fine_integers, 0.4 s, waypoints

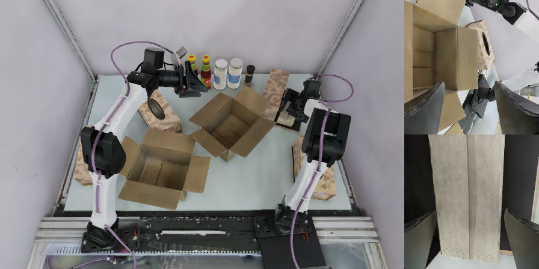R 472 -452 36, 60 -8 -79, -44 -86 -25, 82. L 437 -53 275, 13 -93 -33, -39 -35 85, 59. Camera -139 -14 951, 50 -3 -86, -8 -100 -1
47205,-45230,3618,-27793,7889,-9700,8211,43698,-5291,27460,19038,-2977,3956,5927

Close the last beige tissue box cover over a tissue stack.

46657,-46279,11228,-27811,7878,-9718,8294,43697,-5289,27458,19049,-2968,3939,5990
